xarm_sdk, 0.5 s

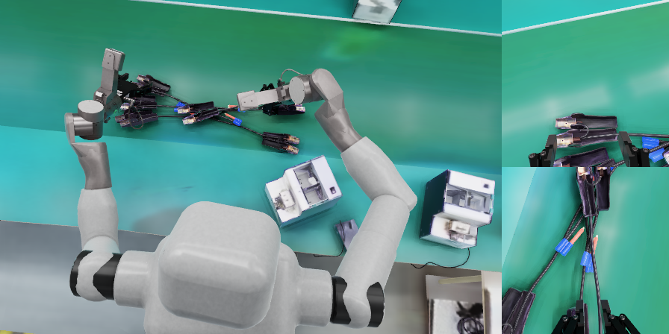R 540 -30 117, 23 44 -87, 89 27 37, 19. L 570 345 120, 78 -20 -60, -25 -97 -1, 70. Camera -16 -40 1217, 31 2 -95, 10 -99 1
right.set_servo_cartesian([539.7, -29.6, 117.1, 157.1, -19.5, 114.6])
right.set_gripper_position(227)
left.set_servo_cartesian([570.4, 344.8, 120.4, -179.0, -53.5, -15.4])
left.set_gripper_position(850)

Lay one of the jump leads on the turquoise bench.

right.set_servo_cartesian([544.2, -12.1, 117.6, 155.9, -17.3, 120.1])
right.set_gripper_position(213)
